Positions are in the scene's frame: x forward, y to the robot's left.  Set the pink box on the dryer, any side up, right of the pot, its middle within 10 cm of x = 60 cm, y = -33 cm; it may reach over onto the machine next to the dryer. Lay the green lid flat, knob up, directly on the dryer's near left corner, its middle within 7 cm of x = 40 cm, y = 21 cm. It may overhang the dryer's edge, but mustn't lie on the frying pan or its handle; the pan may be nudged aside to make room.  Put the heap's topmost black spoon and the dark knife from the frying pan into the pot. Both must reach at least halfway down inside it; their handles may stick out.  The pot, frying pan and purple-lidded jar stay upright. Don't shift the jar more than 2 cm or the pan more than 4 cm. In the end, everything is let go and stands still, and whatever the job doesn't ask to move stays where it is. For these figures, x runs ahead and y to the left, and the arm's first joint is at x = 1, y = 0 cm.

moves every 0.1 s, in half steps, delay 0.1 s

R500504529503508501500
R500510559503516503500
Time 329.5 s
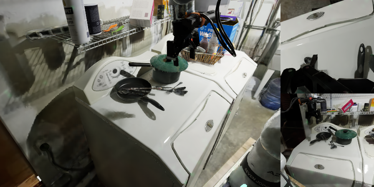C536 R546574401520597490417512445084e610501318

R500514583504522505500
R500514603507528506500
R499514612507530506500
R497512611506530504500
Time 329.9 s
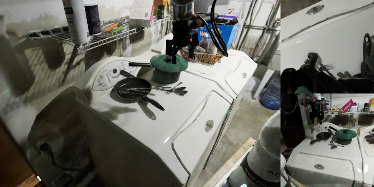C536 R547577410517598490412510453084e607501322

R496510609506530504500
R494508610506530504500
R495508607507528506500
R496508609507530506500
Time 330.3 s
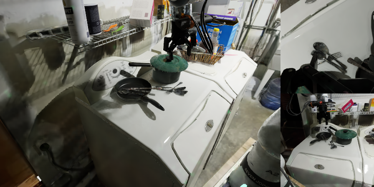C536 R547579425513599492406509466084e603501330

R496510609507530506500
R492510606507530506500
R491510607505530507500
R491510607506530508500
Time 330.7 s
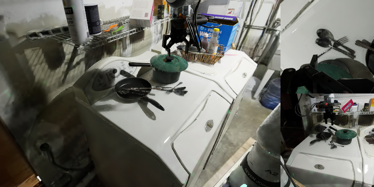C536 R547582439510599494403508479084e599502339

R491510607506530508500
R491510609506530508500
R491510609504530509500
R491510607504530509500
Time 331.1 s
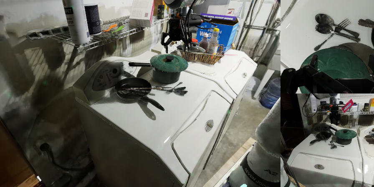C536 R547584453506600497400506493084e595505348

R491514609504528509500
R491516609505526507500
R492516604505524507500
R490512581502518505500
